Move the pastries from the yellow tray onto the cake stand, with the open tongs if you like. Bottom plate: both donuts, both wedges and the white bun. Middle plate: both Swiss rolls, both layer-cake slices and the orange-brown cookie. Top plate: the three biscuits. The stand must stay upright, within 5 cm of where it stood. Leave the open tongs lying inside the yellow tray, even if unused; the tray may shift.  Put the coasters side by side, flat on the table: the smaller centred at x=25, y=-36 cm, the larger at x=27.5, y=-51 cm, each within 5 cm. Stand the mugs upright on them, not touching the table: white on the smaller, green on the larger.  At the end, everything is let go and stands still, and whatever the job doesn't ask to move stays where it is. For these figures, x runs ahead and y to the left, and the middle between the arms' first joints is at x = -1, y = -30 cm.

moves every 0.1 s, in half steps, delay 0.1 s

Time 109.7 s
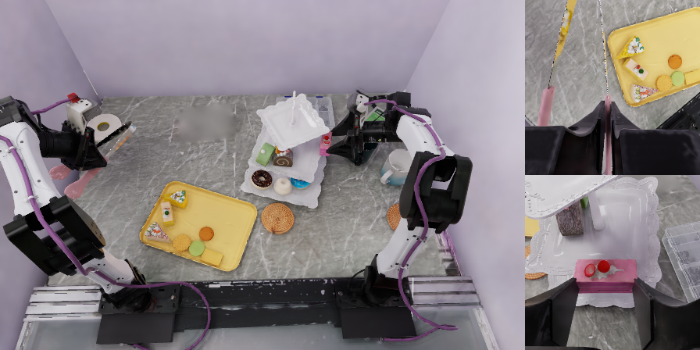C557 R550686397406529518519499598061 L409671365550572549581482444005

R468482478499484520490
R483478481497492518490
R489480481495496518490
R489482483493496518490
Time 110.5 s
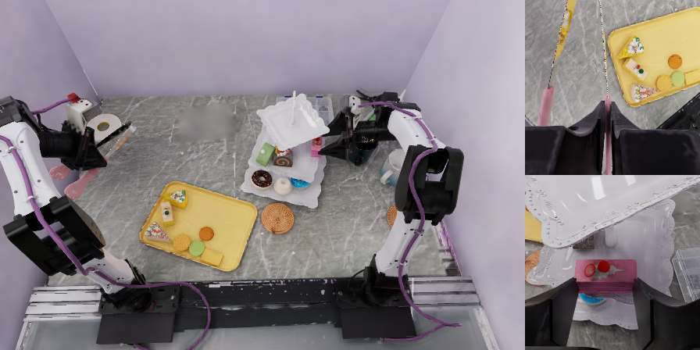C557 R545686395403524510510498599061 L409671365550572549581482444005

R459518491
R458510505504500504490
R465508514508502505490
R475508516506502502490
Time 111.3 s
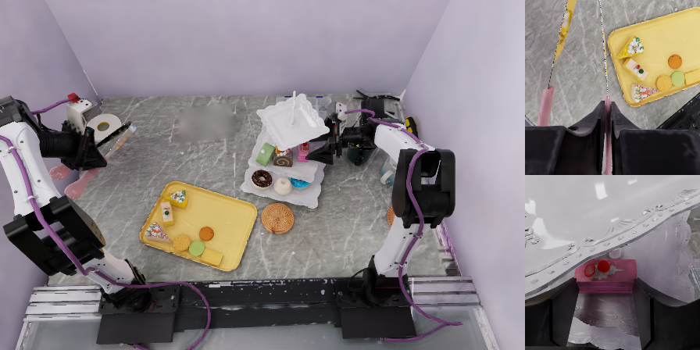C557 R536691395403520509509499600061 L409671365550572549581482444005

R496510500
R496510496
R496512496
R498510496498502500517
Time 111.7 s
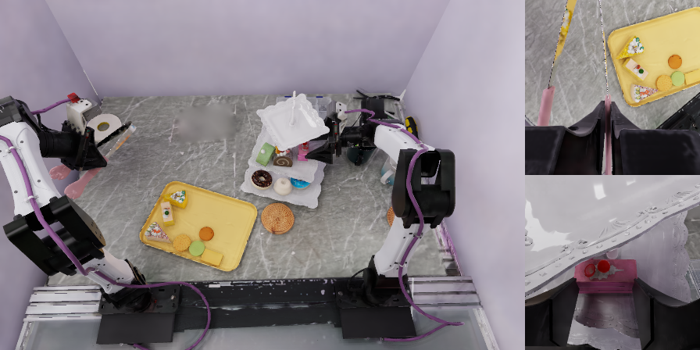C557 R536691395402520509509499600061 L409671365550572549581482444005

R498504500500502498517
R500500500500500498517
R500496502
R502494502
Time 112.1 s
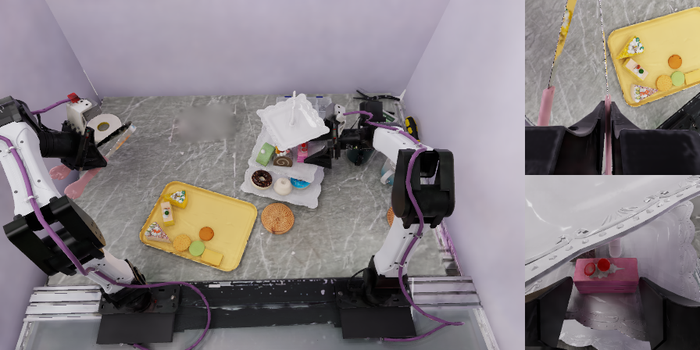C557 R536693395402520509509501600077 L409671365550572549581482444005

R502494502
R502494504
R502494506
R502494506
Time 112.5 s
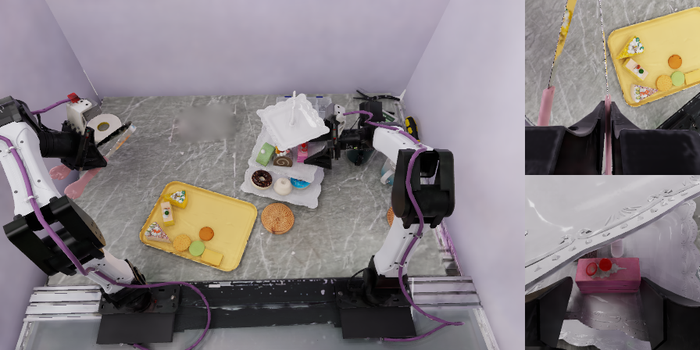C557 R536693394402520509509501600077 L409671365550572549581482444005

R502498504
hold
hold
hold
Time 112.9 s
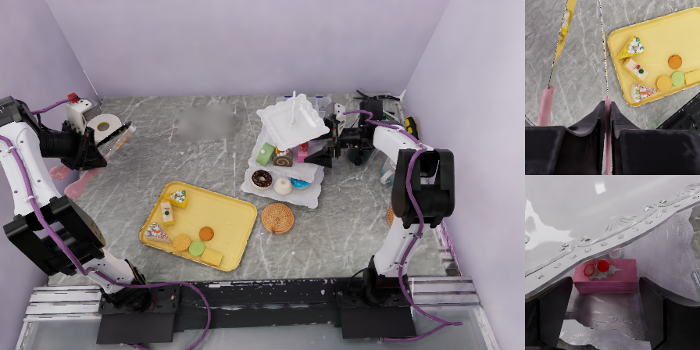C557 R536692395403521509509500600077 L409671365550572549581482444005

hold
R502482506502502500500
R503466512504502500500
R511456513
R520452507504502502500
R536464499498502502500
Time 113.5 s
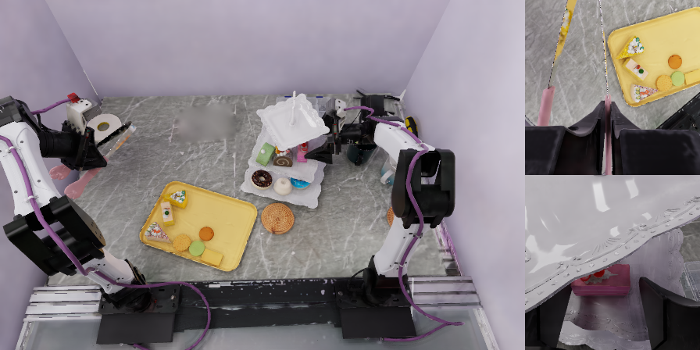C557 R536688397403521510509497600077 L409671365550572549581482444005

R549476491492502503500
R559470488492502503500
R559472484490502505500
R566466453488502499495
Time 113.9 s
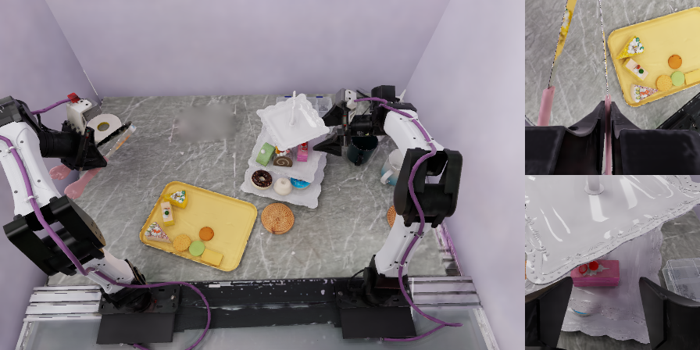C557 R542681399403523512511493599077 L409671365550572549581482444005

R574452425489504491495
R577462377482512477487
R574480337475518462490
R530488310477516452493
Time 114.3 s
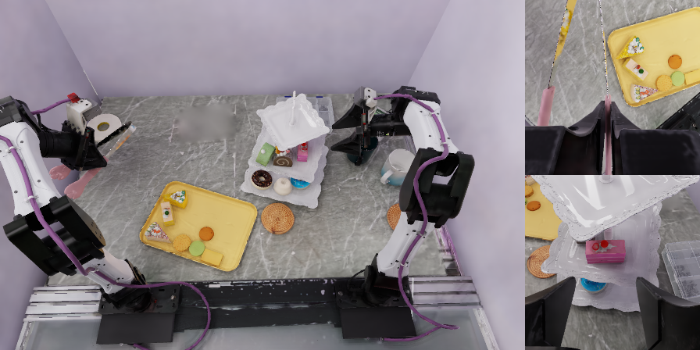C557 R554676391406529516515495599067 L409671365550572549581482444005

R492496309480512448500
R441512341479506456500
R409526377476504468500
R392536416475506478500
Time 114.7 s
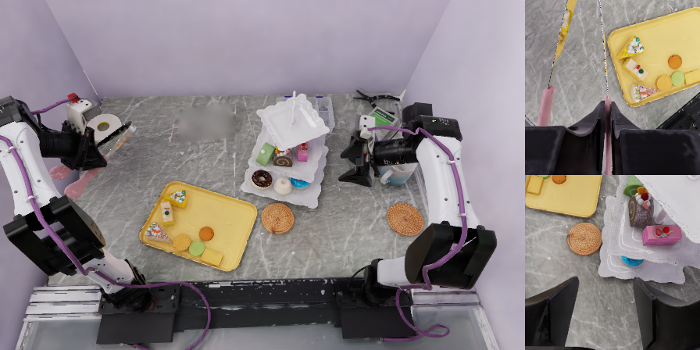C557 R550670361415550517514491599064 L409671365550572549581482444005

R386536446477512486500
R374530467482520493500
R361524478488526499500
R346530501490534503500
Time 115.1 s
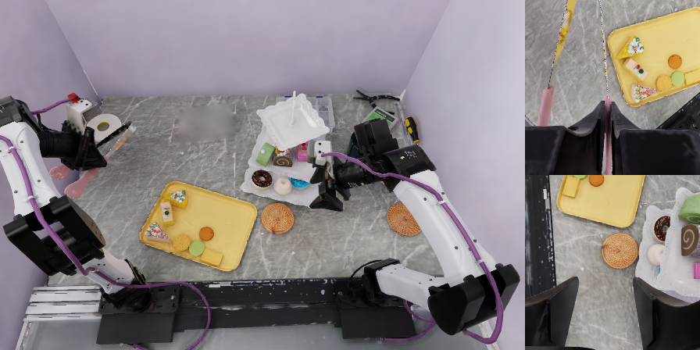C557 R531673345419559506505497600064 L409671365550572549581482444005

R334536522493542510500
R328546552495546516500
R326554572500546522500
R325542590506544530500
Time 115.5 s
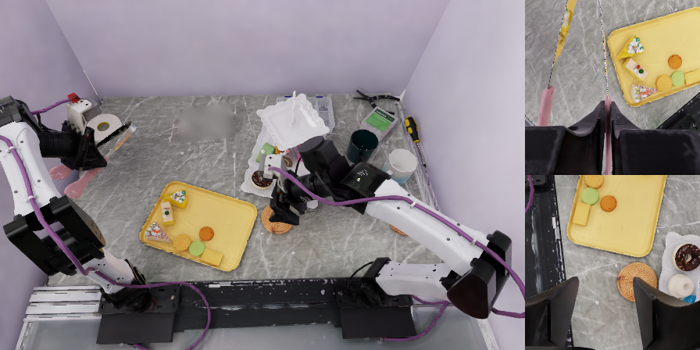C557 R507680341421561508511501599064 L409671365550572549581482444005

R321526597511540539500
R322524600513534541500
R324526600515530543500
R324520600517526545500
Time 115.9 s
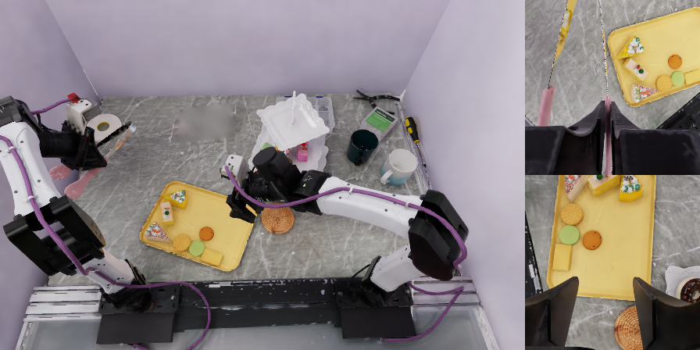C557 R484694350420557518524502597064 L409671365550572549581482444005

R324514600519524547500
R331512592519522545500
R339512587517522545500
R366512573515518539500
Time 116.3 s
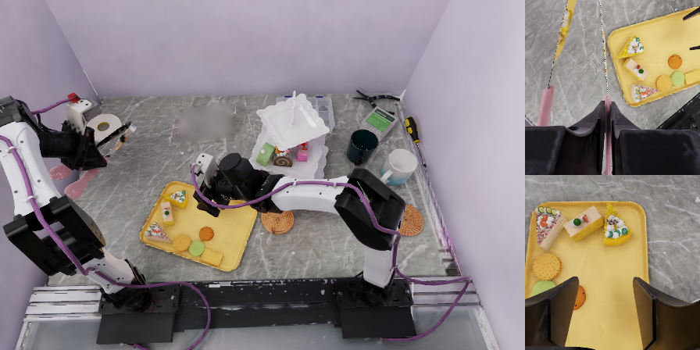C557 R460705362416547527531500595064 L409671365550572549581482444005

R394514559512516535500
R433512541510514529500
R460510529508512525500
R475496518507510521500
